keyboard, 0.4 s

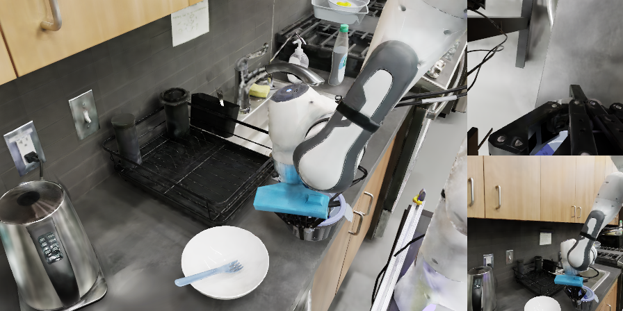R 152 669 605, 16 98 -6, -92 18 36, 0. Camera 726, 0 60 80, 100 0 0

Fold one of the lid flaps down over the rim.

> d5 r43 w10 j1
